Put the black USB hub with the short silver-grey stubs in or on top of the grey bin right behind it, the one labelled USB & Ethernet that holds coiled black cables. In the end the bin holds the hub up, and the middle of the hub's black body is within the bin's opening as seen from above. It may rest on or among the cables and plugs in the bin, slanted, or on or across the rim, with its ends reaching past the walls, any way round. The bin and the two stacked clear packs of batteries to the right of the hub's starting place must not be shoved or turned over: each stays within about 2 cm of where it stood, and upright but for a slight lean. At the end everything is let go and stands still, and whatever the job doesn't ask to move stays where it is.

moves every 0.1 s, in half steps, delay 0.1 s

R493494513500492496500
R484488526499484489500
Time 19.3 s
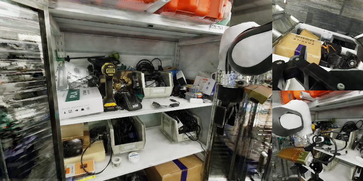C512 R581562360507600505420509441087e619460252

R471478546500470482500
R463472561498460474500
R460468567496456470494
R458466572493454468494
R459466574493452468492
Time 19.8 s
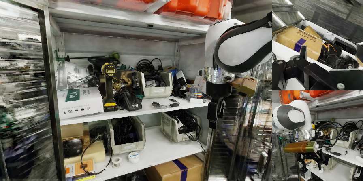C512 R575558368516598509434518427084e615459259

R460466576493452468500
R460466576495452467500
R460464576495454467500
R458464577495454467500
R458464577495454467500
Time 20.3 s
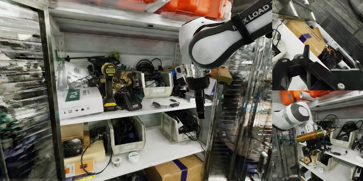C512 R567552381531594515463526411078e608459271

R458464577495454467494
R458466577494454465494
R458470577495454467493
R456476578495454467500
R456482578495454467500
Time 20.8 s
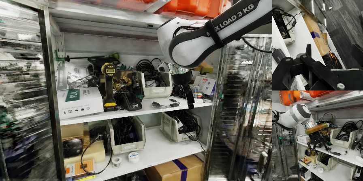C512 R559547394541587525496530405071e601462282

R456486578495454467500
R455490576495456467500
R459490570496460469500
R466492557496468475500
R472492547498474479494
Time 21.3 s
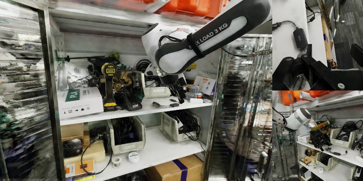C512 R551545407547580537528527408070e594466291

R479490539497478481494
R481490534498482483495
R483490529497484486500
R486492525498486487500
R487494520499488489500
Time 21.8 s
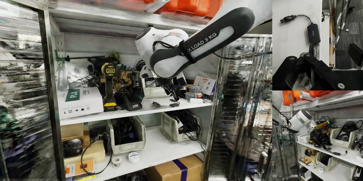C512 R547545413549576543542523412064e591468295

R489494519499490489500
R487494520499488489500
R487494520499488489500
R490496516500492491500
R492496511499494494500
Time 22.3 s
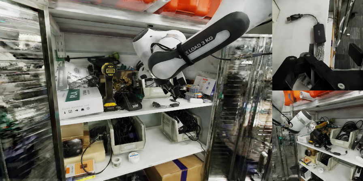C512 R546544416550574545548521415064e590469296

R493498508
R495496507
R496496506
R496496506
R497498504
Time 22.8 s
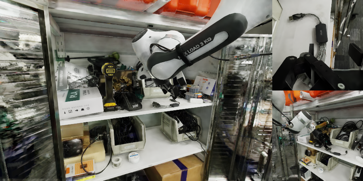C512 R545544417550574546549520415064e589470297

hold
hold
hold
hold
hold
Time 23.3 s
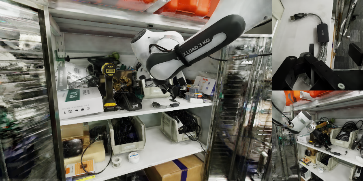C512 R545544417550573546550519416064e589470298

hold
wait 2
R514516515494498501500
R527532531486494503500
R540550549479492504493
R549564563476492505493
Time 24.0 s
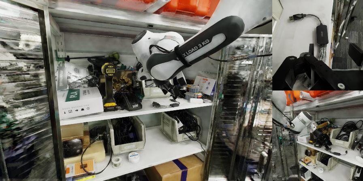C512 R547545418551574545552515416064e589471299

R538558557479492506494
R527556549482494509500
R515554539487494509500
R505546529491496509495
R502540521493496508495
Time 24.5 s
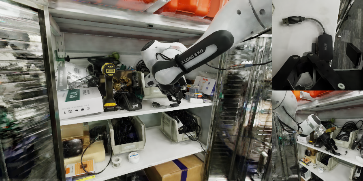C512 R555555426550578537555505416057e589475306

R496528515496498509500
R496518511497498508500
R496510509500498509460
R497508508500500509460
R497506508500500509460
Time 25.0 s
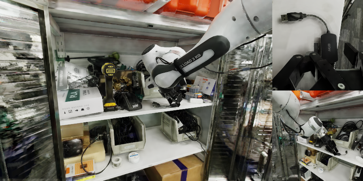C512 R555559428550579536556503417046e589476308

R499506507499500507460
R501506506499500507468
R500506504500500504471
R501506502499500503471
R500506500500498500471
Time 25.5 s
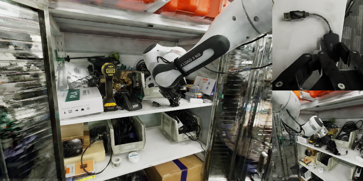C512 R555559429547580536555505417029e589476308

R502506499
R502506499
R502506499
R501506497
R504500487
R509496478
R512482465505500502490
R514468453510500502490
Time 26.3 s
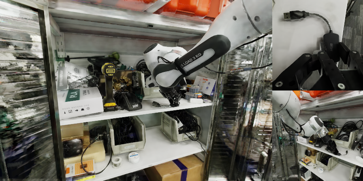C512 R555559429546581537556506417029e590476307

R514444453518494500490
R513420458526488498490
R512406470532482493490
R510402475532476488490
R509420478526480489490
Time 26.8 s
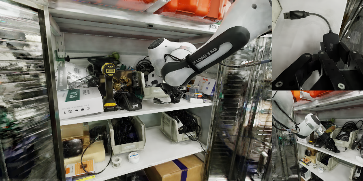C512 R555551427542577549563514424029e594470300

R508438480521484489490
R509458482514492493490
R508470485511498495490
R507476487510502497490
R506476490508504498490
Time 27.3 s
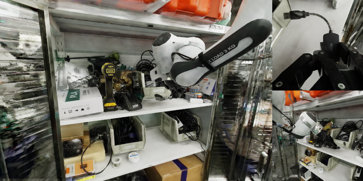C512 R556545425540571558571516432029e597466293

R504476491508504498490
R504474491508504498490
R504476491508504498490
R504482491
R504490491
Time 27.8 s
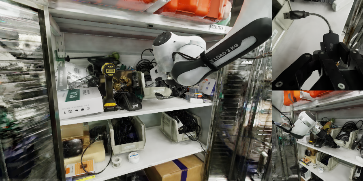C512 R556542425540569560571519432029e597466292

R504498496
hold
hold
hold
R499502503
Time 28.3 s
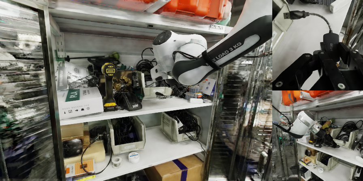C512 R556541424541568560570519431029e597465291

R497502504
R497502504
R497502504
R497502504
R497502504
R497502504
R497500504
R497500504
R497498504
R497498504
R496480509504492496490
R493464513510484493490
R488442517516472487490
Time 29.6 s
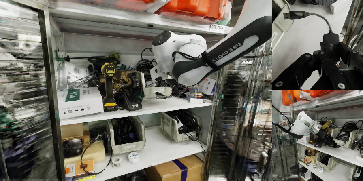C512 R556541424541567562571518432029e597465291

R484426517521462485490
R484418517520456481490
R487422513515452477490
R488428513512452474490
R487434515508450471490
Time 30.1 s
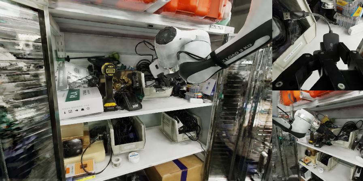C512 R552527431533553578586517452029e599464289

R483446533507452474490
R480456550506452477490
R487472542505464484490
R484484557504470491490
R478494572505470493490
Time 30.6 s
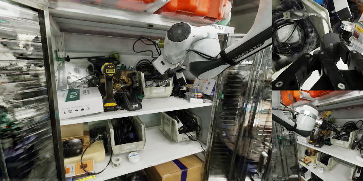C512 R548517438519543588597507476029e601464288

R469496589506468495490
R477500574505476497490
R475502580504478498490
R470498584505476497490
R467494595506472499490
